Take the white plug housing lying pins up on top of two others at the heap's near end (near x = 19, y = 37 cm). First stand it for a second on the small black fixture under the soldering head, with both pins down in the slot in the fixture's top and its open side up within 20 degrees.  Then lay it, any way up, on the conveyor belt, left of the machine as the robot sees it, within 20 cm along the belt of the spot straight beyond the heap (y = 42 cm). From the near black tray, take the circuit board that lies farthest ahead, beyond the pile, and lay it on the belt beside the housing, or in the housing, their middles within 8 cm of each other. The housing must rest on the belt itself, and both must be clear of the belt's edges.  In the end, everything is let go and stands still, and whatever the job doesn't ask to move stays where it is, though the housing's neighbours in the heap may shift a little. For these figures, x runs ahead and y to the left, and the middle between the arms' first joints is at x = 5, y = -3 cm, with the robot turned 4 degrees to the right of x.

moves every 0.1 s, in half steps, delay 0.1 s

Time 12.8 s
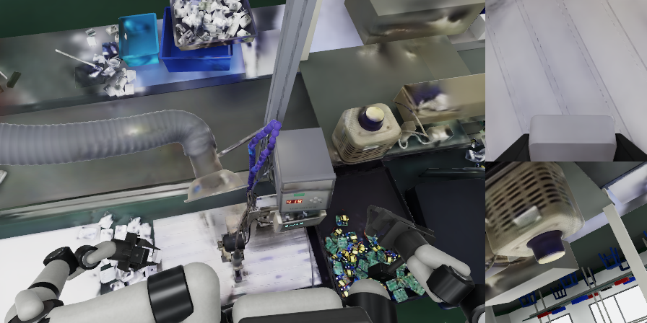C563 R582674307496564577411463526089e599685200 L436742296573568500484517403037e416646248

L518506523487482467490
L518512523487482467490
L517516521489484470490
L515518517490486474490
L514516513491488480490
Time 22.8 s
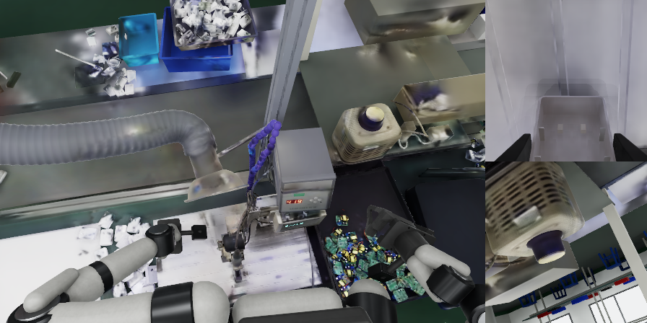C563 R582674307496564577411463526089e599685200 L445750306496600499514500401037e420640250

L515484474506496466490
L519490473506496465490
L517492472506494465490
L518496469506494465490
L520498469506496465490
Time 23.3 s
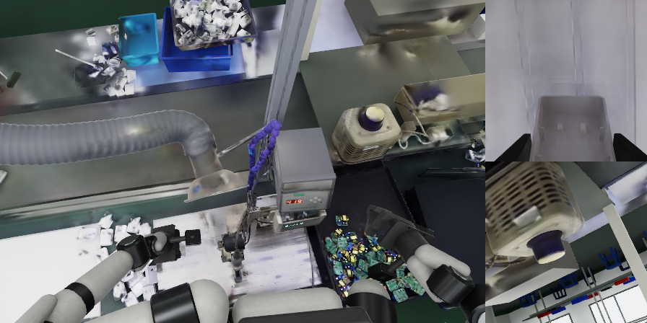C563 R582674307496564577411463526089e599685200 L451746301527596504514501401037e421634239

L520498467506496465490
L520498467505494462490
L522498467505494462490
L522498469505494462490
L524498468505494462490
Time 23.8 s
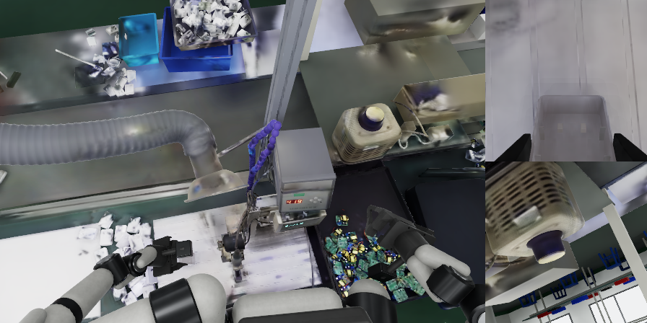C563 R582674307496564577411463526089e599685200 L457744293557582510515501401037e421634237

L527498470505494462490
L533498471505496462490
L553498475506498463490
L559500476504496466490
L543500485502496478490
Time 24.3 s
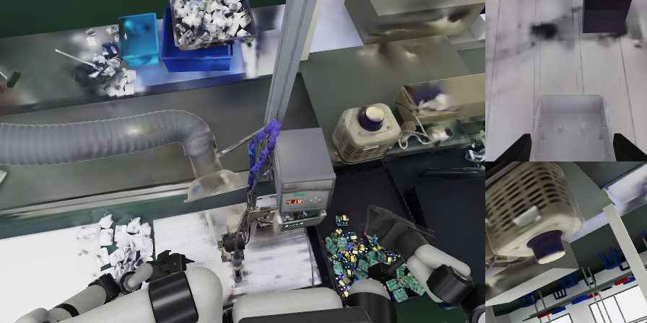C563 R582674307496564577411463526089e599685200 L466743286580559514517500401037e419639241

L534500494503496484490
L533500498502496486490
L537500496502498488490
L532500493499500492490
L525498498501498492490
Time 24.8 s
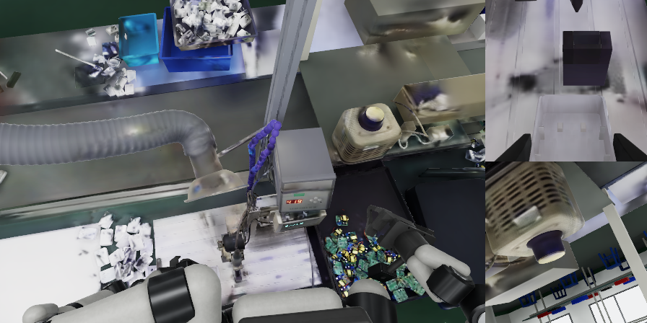C563 R582674307496564577411463526089e599685200 L474744283586549516518499402037e418645244

L522498500501498492490
L521500498501500494490
L519498497501500494490
L518498499501498494490
L519498497501498494490
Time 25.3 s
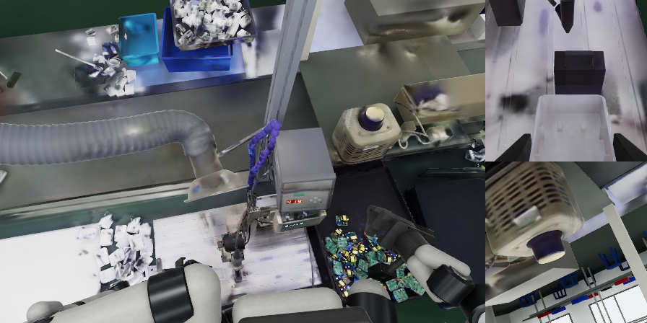C563 R582674307496564577411463526089e599685200 L478744283588545516518499402037e418647245

L514498498
L508498501
L506498503
L506498503
L504498503
L504498503
L504498501
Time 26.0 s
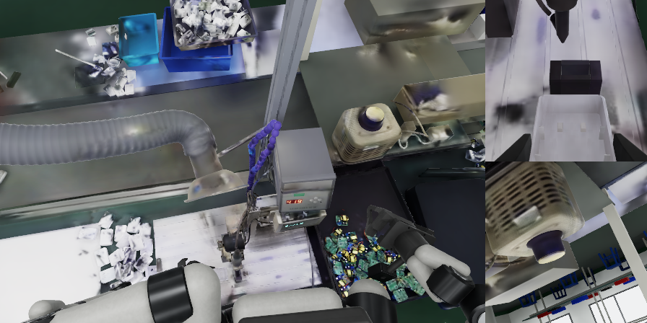C563 R582674307496564577411463526089e599685200 L479744282589543516519499402037e418648246

hold
hold
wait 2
L506498501
L510496500500500498490
L514496498503500496490
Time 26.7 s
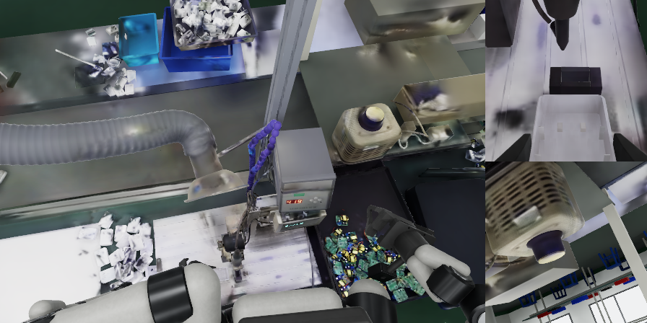C563 R582674307496564577411463526089e599685200 L481743282589542517519499402037e418648246

L513498498
L513498498
L512500500
L512502502500502498490
L514500500
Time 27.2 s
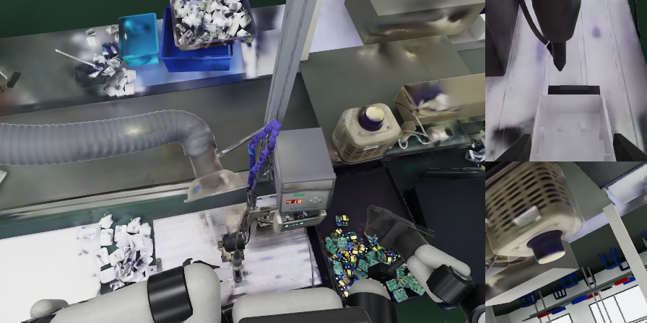C563 R582674307496564577411463526089e599685200 L484742283590540518519500402037e417649246

L514500500
L514498502
L514498502
L510500502
L508496501500500498490
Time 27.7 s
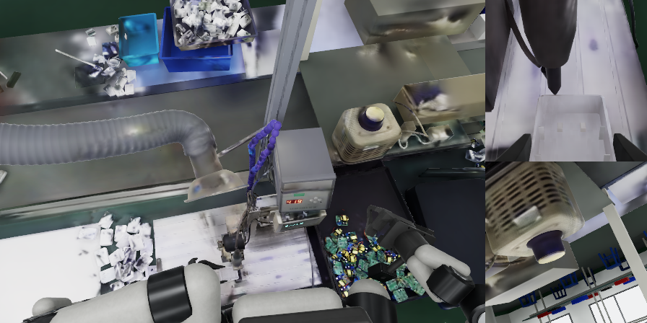C563 R582674307496564577411463526089e599685200 L487742283591539517519500402037e417650247

L508494501
L510494502503500494490
L510496502506500491490
L508500501508500487490
L502508498508500489490
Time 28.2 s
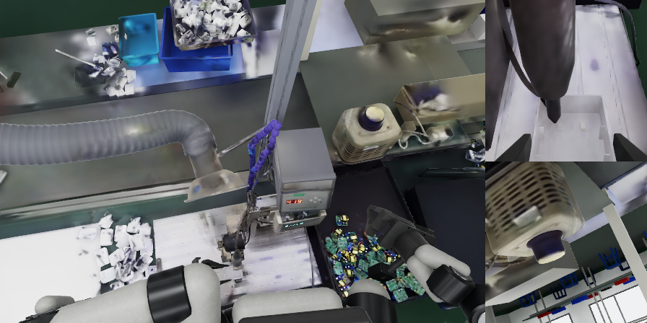C563 R582674307496564577411463526089e599685200 L490740283593533518519502402037e417652248

L502506500510502488490
L504506499510502488490
L502506500505500493490
L500504498
L498502502
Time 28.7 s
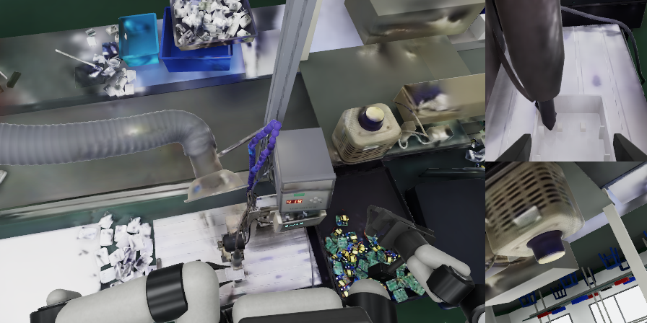C563 R582674307496564577411463526089e599685200 L491741283595523520519506402037e417658251

L496502501
L496502501
L496504501
L498502502
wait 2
L498506502
L495510503
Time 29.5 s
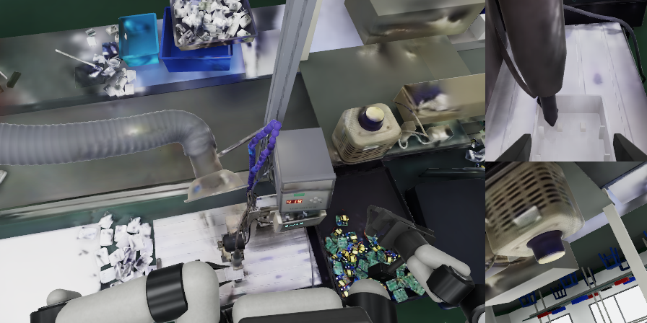C563 R582674307496564577411463526089e599685200 L491741283595523520519506402037e417658251

L500510502
L504506499
L506504499
L505504497
L505504497
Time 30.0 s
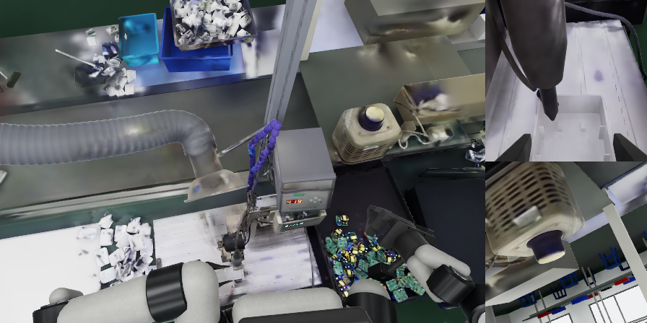C563 R582674307496564577411463526089e599685200 L491743283595523520519507402037e417660252

L505504497
L504508499
L502512500
L500516502496500497490
L499516504493500493490
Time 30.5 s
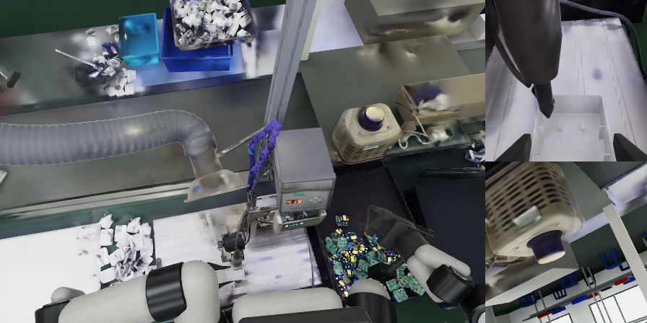C563 R582674307496564577411463526089e599685200 L492744283595523520519507402037e417662252

L502512502490502486490
L504508503491502482490
L504506501494500489490
L504504499
hold
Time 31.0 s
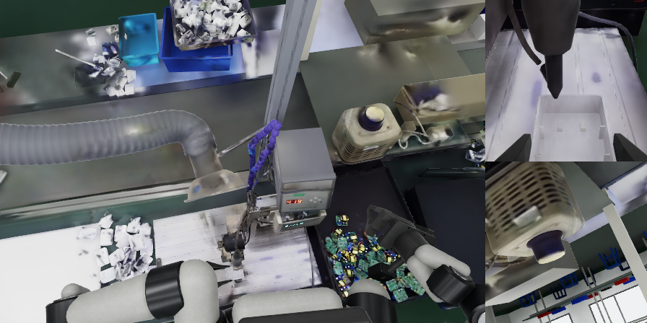C563 R582674307496564577411463526089e599685200 L491746284597515518519500402037e417668254

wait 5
L502502498500502500520
L502502498500502500520
L504500499500502500518
hold
hold
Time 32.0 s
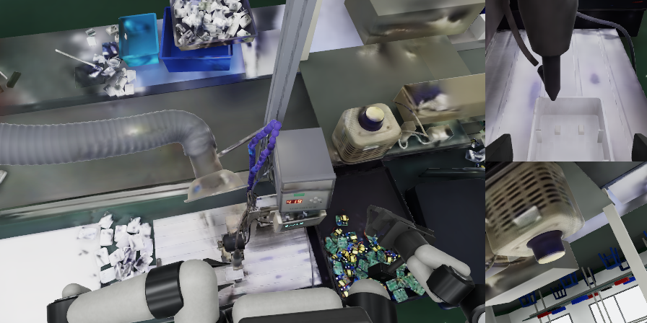C563 R582674307496564577411463526089e599685200 L492747283597515518518500402055e418668254

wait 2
L498502500
L500504502500500498500
L500504502
L500504502501500496500
L502502502
L500504502501498496500
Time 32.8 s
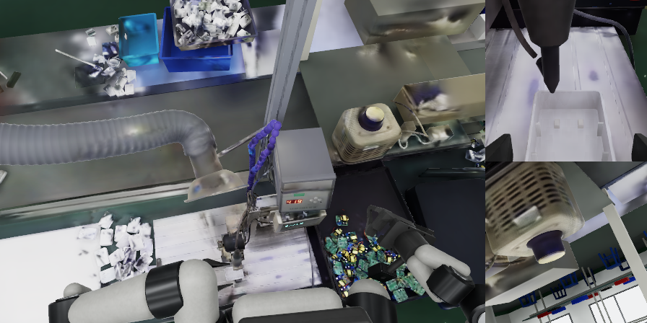C563 R582674307496564577411463526089e599685200 L491748283597514517517500402055e418669255

hold
hold
L501500504
L501500504
hold
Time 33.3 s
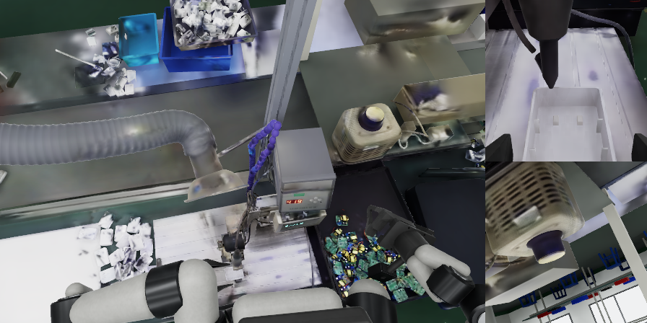C563 R582674307496564577411463526089e599685200 L491748283598513517517500402055e418671255

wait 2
L499500504500500498491
L499500504500500498491
L500500500500502500460
L501500496500502500460
L500500498500502500464
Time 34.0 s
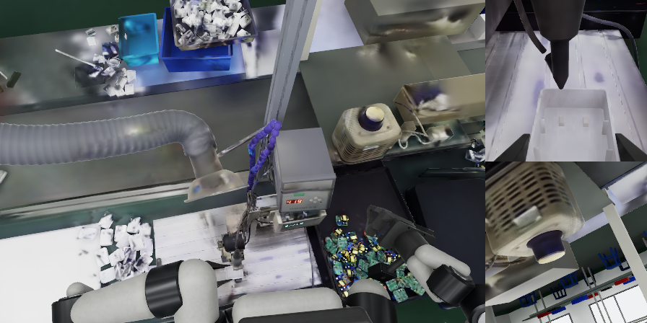C563 R582674307496564577411463526089e599685200 L491748284598512518518500402037e418671255

L500500498500500500464
L500500498500500500464
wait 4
L500494500500496502490
L500488498500494502490
L500486498
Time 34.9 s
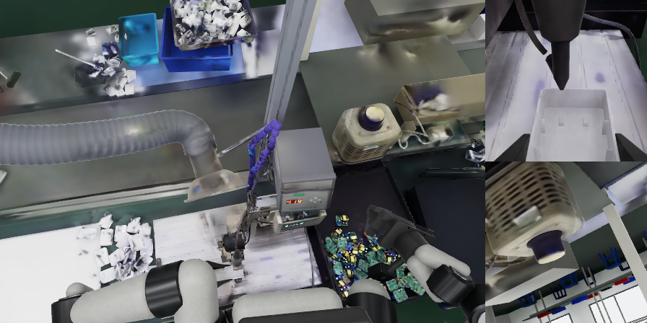C563 R582674307496564577411463526089e599685200 L491748284597513520520500402037e418670255

L501488496501498506490
L502486500500500510490
L500484500498500510490
L500484502500500512490
L500484502500500514490
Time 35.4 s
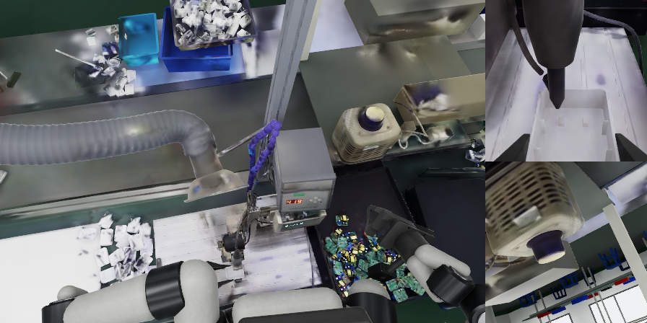C563 R582674307496564577411463526089e599685200 L492745284596519521522500402037e417664253

L500486502500502512490
L494490501499502516490
L490492498497502520490
L489492496497502518490
L488494500499500516490
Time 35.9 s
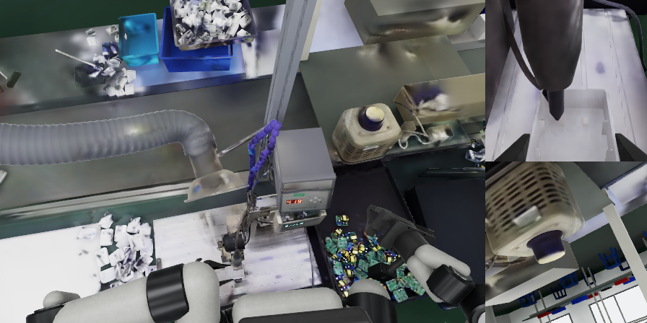C563 R582674307496564577411463526089e599685200 L491742284593531521522500402037e417655250

L489500496498502512490
L489502496499502508490
L486508498
L486510498
L490508498
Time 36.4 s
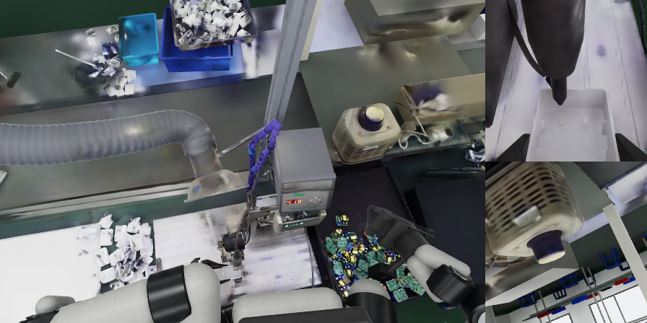C563 R582674307496564577411463526089e599685200 L489743284590538520522501402037e417651248

L492502497
L490500496
L489502496
L492502499
hold
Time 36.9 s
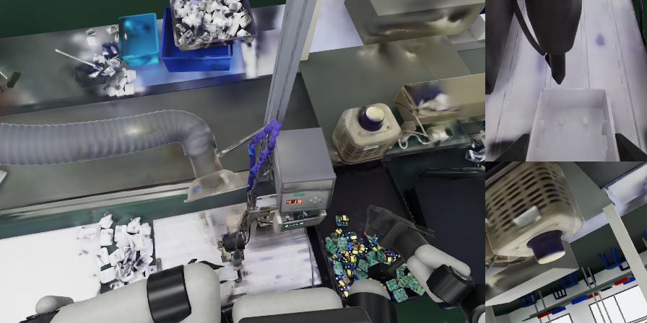C563 R582674307496564577411463526089e599685200 L487744283590538520521501402037e417651248

hold
hold
L468498497500498500490
L440496496500494500490
L421498497499492504490
L428488506498486502490
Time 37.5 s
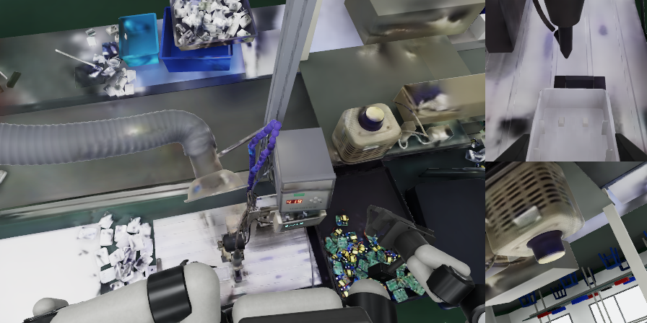C563 R582674307496564577411463526089e599685200 L479743282590538522523501403037e417650247

L431480514498478502490
L437482513500480502490
L436480515500478502490
L435476523498474502490
L440478520498476502490
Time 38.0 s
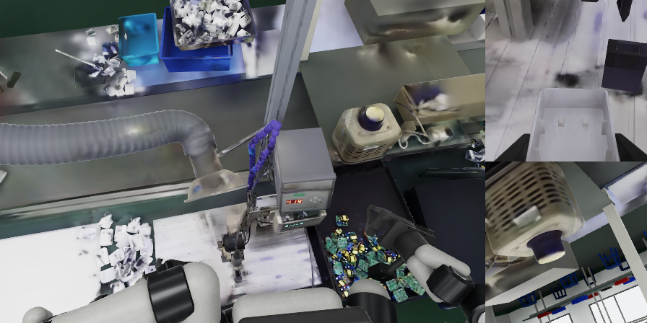C563 R582674307496564577411463526089e599685200 L463739286585539537540500408037e418644243

L439478524500474502490
L438476532500472502490
L445480527498476502490
L448484534498474502490
L446486543498470502490
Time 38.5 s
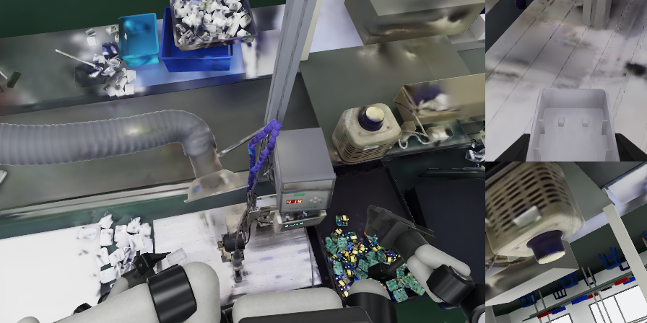C563 R582674307496564577411463526089e599685200 L448734293574540554560499420037e420639240

L457490537500476502490
L464492543500476500490
L460496554498470500490
L465494551500474502490
L468496553500476502490
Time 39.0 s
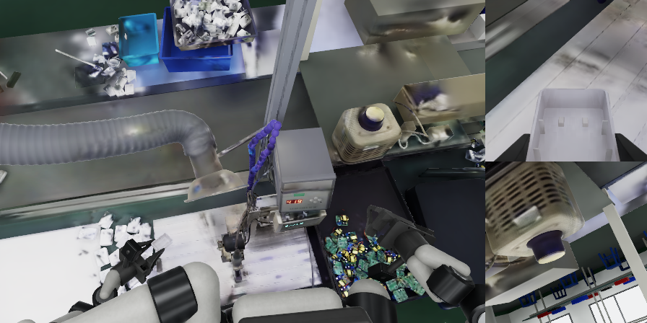C563 R582674307496564577411463526089e599685200 L438733303559542569577498436037e420637239

L467502561500470500490
L472498558502474500490
L480502557500476500490
L470504566498472500490
L475500561500476500490
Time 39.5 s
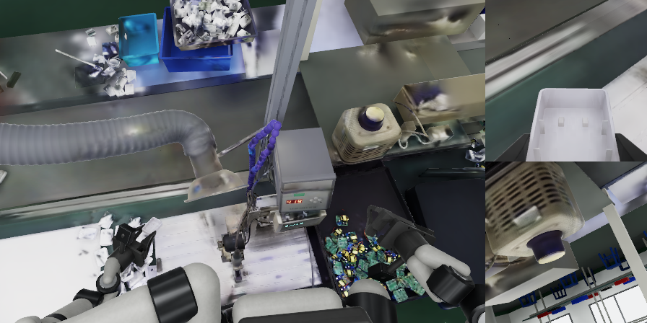C563 R582674307496564577411463526089e599685200 L429734316540544580590499456037e419638240

L478498559500476500490
L471502562500470500490
L478500559502476500490
L482502558500478500490
L473506562498472500490
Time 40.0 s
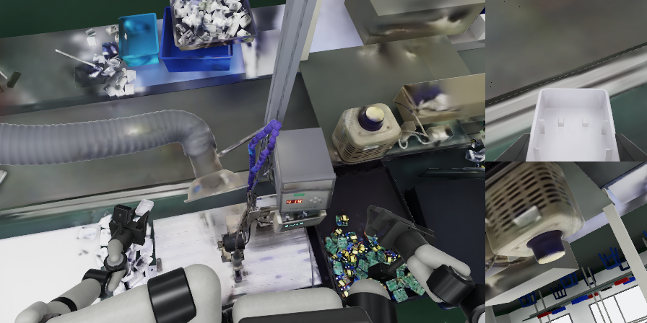C563 R582674307496564577411463526089e599685200 L421734329521545587597499477037e418642244

L476500559500476500490
L480506557500478500490
L473516560498474500490
L482514560500478500490
L490520559500482500490
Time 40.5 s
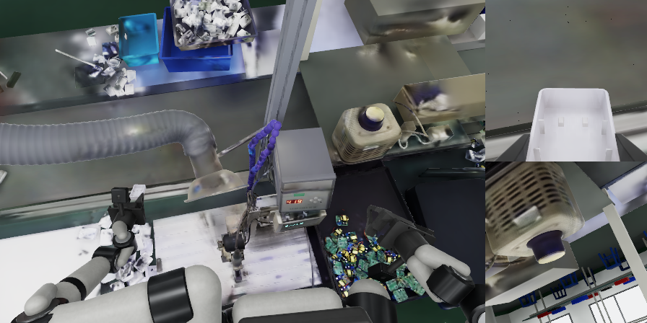C563 R582674307496564577411463526089e599685200 L414736344501546589600500499037e417648250

L485528562498480500490
L487528565498482498490e507538552
L496534560498484498490e511540555
L495532566498486500490
L497528577502486500490
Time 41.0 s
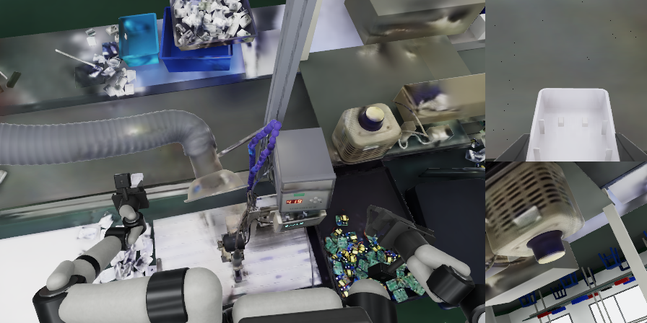C563 R582674307496564577411463526089e599685200 L409743358487547587599500514037e418657261

L503524543500492500490
L504536535496492497490
L496544544496488497490
L494542558498488500490
L509530542498494498490
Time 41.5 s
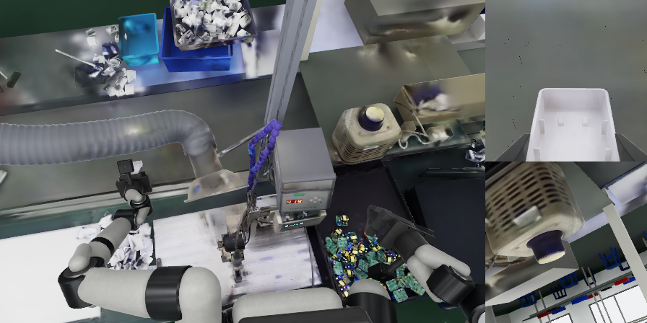C563 R582674307496564577411463526089e599685200 L406749372478546586597501524037e421668271

L509532530e526524537
L502532525498496500490e526522535
L503526527
L513514531
L510516524
